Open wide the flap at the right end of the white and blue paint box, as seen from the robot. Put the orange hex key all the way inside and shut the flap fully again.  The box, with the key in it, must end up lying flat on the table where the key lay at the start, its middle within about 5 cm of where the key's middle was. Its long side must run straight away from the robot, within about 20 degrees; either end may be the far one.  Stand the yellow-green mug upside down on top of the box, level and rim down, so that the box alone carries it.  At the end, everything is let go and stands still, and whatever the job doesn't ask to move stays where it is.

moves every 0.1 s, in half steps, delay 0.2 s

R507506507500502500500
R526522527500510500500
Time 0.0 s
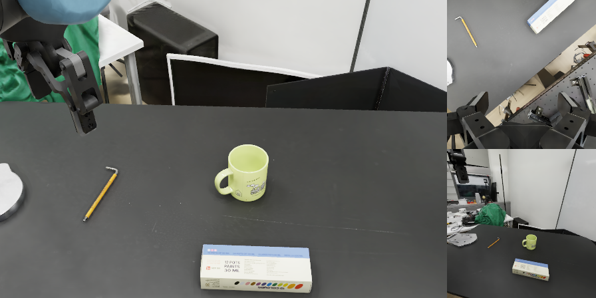C545 R457590351502600501572499431085

R556546552500520500500
R587576574500532502500
R613604584498540502500
R634630584497546504500
R645652576497550504500
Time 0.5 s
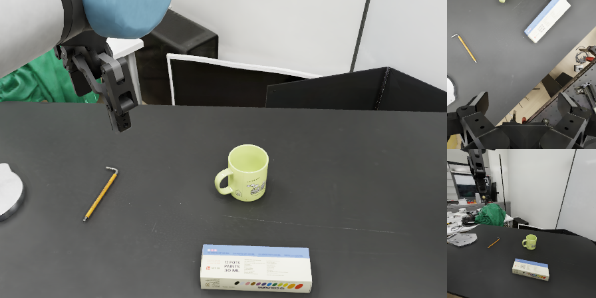C545 R470601364502600502559500419085

R652670558499552504500
R649680540500554502500
R641682518500554502500
R624674499497550504500
R602660483497546504500
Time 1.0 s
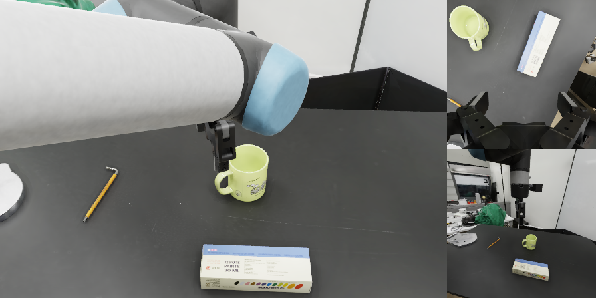C545 R501633377502600501527501404085

R579638477497538504500
R555608475500530502500
R532570481500518502500
R512534488500508502500
R499512494
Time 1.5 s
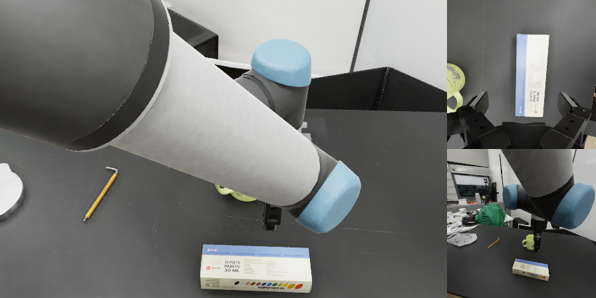C545 R522665374501600501495501400085

R497504495
R497504495
R497504495
R496504497
R496502497
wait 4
R500470500
R500440500
R502446500
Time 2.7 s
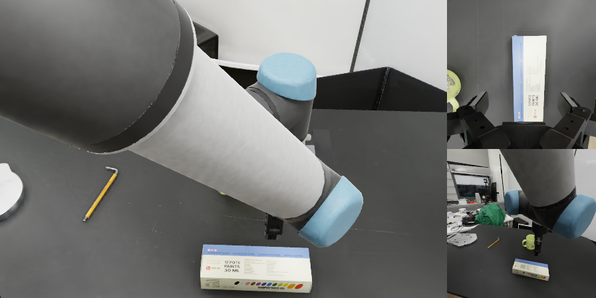C545 R522666373500600500494500400085

R502474502
R502496502
R502496502
R502496502
R502498502
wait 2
R510510502499500504500
R530540503495498517500
R556584504494496535500
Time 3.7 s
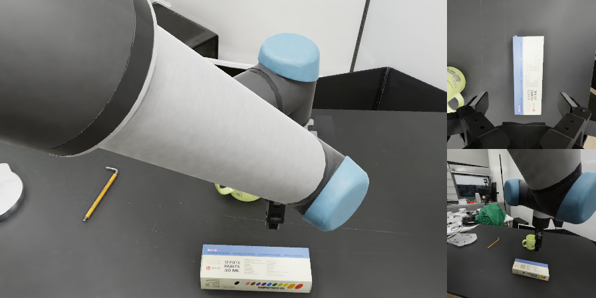C545 R522659373499600500494500400085

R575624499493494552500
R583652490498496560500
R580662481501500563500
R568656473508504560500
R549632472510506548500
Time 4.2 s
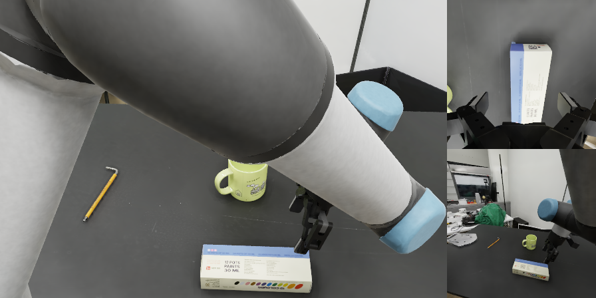C545 R538685372463593497498496400085

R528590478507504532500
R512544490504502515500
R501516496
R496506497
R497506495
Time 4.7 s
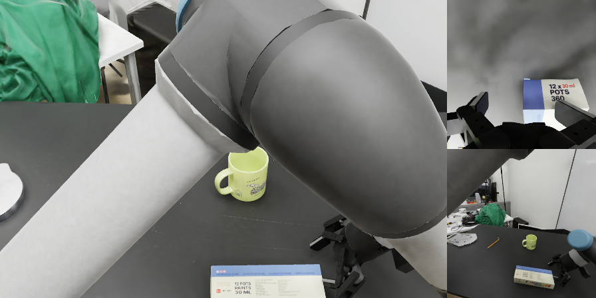C545 R545702369443582503496500400085

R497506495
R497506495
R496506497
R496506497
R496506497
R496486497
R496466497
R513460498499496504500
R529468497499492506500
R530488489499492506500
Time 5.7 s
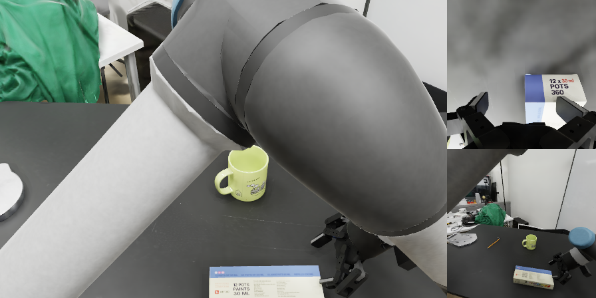C545 R545698369442582503496501400085

R519504481499494506500
R510514475
R510514477
R508514479500498502500
R505514481
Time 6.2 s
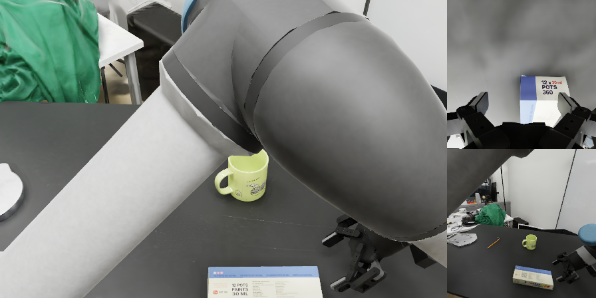C545 R551696366440580500501500400085

R505514483499496504500
R502510488
R498512489
R496514489
R496516487
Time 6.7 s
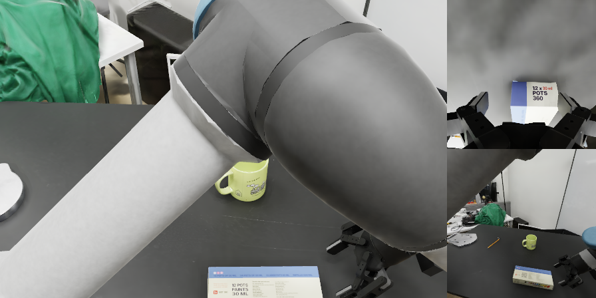C545 R552697364439579499502500400085

R494516489
R494514489
R493514491
R493514491
R493514491
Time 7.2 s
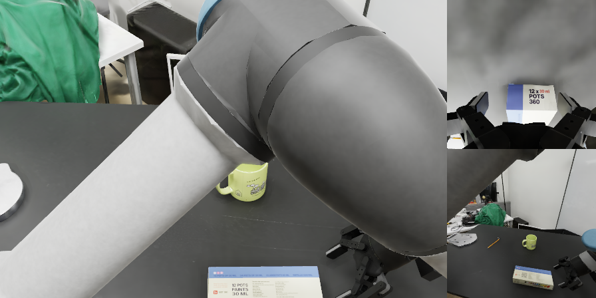C545 R552699362439579499502501400085

R493512491
R495512491
R493512491
R493512491
R493510493
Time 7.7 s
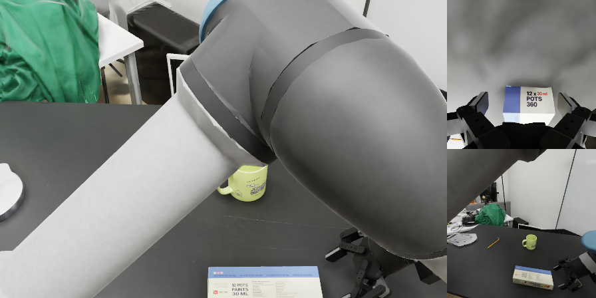C545 R552700361439579499502501400085

R495510495
R495512495
R493514495
R494510497
R494510497
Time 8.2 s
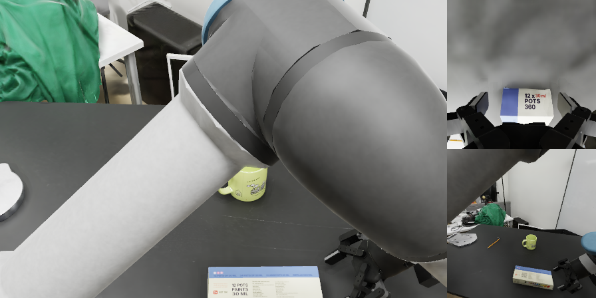C545 R551701360439579499502500400085

R496510497
R496510497
R496506499
R496504499
R496504497
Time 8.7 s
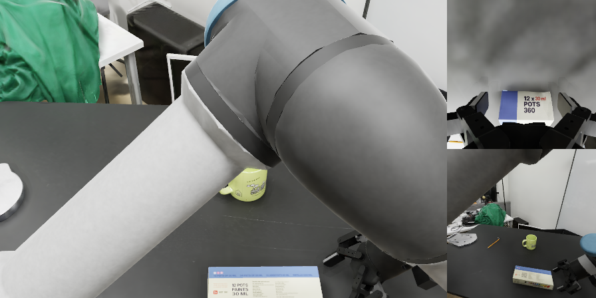C545 R551702360439579499502500400085

hold
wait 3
R494500497
R487500494500502500500
R483500491
R491496494
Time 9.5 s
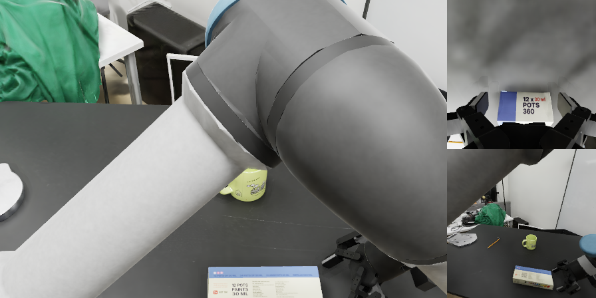C545 R550703360438579499502500400085

R500494500
R504494503
R504494501
R504494501
R504494503
R504494503
R502496500
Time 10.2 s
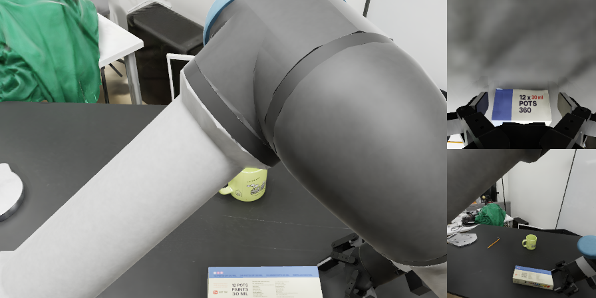C545 R548703359438579499502500400085

hold
hold
hold
hold
R502500500
hold
R502500500
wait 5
R500498500500500500473
R500496500500500500473
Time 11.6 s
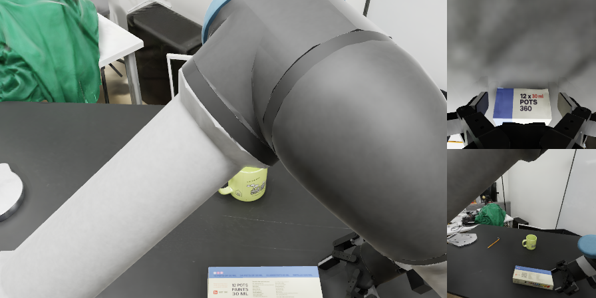C545 R548703359438579499502500400085

R500496500500500500476
R500496500500500500491
R500496500500500500491
R500496500500500500491
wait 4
R504498501501500484490
R506498501499500469490
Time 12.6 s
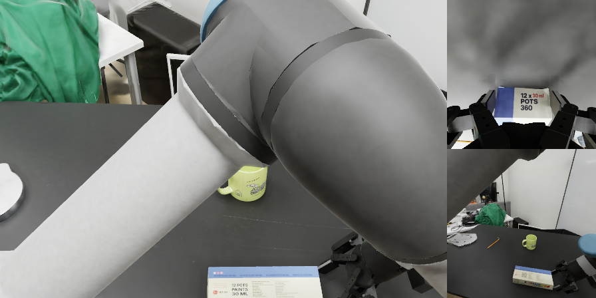C545 R548702359438579499502500400066

R508496499499500457490
R508496501499500457490
R506494501501500458490
R504494501501500458490
R504494501501500458490
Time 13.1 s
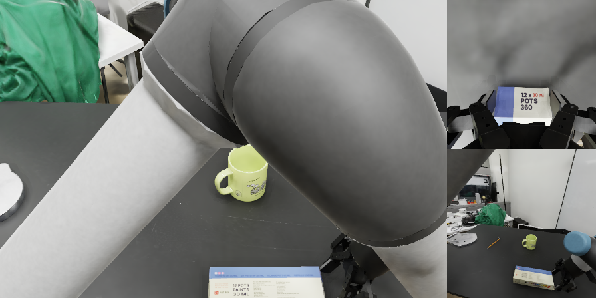C545 R550701359460592499501500400066

R502494500501500458490
R502494502501500458490
R502492500499500457490
R502492500499500457490
R500492500499500457490
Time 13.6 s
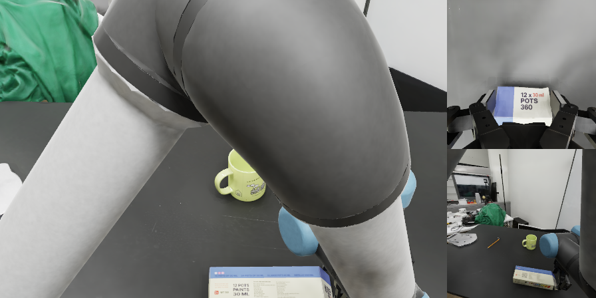C545 R552700359496600500501500400066

R498494500501500458490
R498496500501500458490
R498496500501500460490
R496498499499500459490
R494502499498500473490
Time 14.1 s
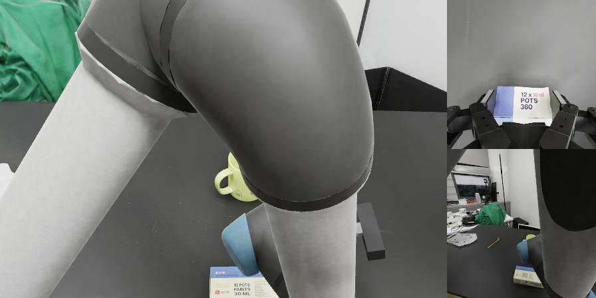C545 R553697359527596501501500400066

R492506499500500490490
R494506499
R494508499
R494506499
R494506499
